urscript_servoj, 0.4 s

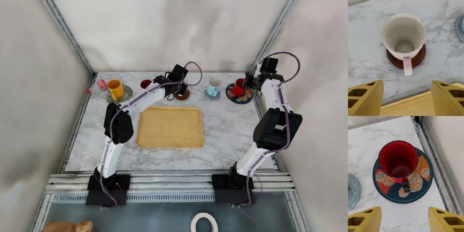R joints -15 105 93 -38 0 0, 477 -446 192, 60 -19 -78, -29 -96 1, 45. L joints -40 128 119 -41 -15 -15, 473 -43 175, 64 -21 -74, -32 -95 -1, 45. Camera -109 -6 852, 50 -1 -86, -1 -100 1
servoj([-0.2659, 1.8403, 1.6294, -0.6709, 0.0037, -0.0033]) # right
rq_move(131) # right
servoj([-0.6941, 2.2257, 2.0846, -0.7193, -0.2676, -0.2682]) # left
rq_move(131) # left

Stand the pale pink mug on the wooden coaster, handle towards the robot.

halt
